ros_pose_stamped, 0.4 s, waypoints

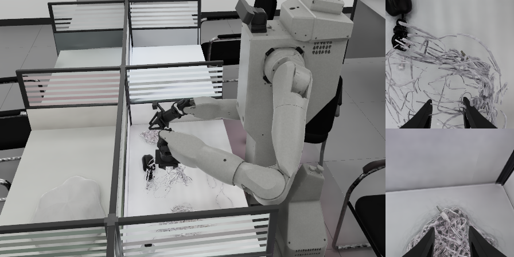R 544 -233 71, 84 -8 -54, -9 -100 -1, 36. L 469 203 149, -5 -36 -93, -100 9 2, 32. Camera 499 1588 1290, -8 -82 -56, -100 9 0
right_pose: {position: {x: 0.5438, y: -0.2325, z: 0.0709}, orientation: {x: 0.876, y: -0.043, z: 0.481, w: 0.020}}
right_gripper: {position: 0.0359}
left_pose: {position: {x: 0.4685, y: 0.2025, z: 0.1492}, orientation: {x: 0.665, y: -0.724, z: 0.116, w: 0.144}}
left_gripper: {position: 0.0324}

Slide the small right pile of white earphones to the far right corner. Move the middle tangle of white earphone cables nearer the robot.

right_pose: {position: {x: 0.5117, y: -0.2432, z: 0.2433}, orientation: {x: 0.770, y: -0.025, z: 0.638, w: 0.015}}
right_gripper: {position: 0.0355}
left_pose: {position: {x: 0.4370, y: 0.1070, z: 0.1665}, orientation: {x: 0.607, y: -0.770, z: 0.121, w: 0.158}}
left_gripper: {position: 0.0265}
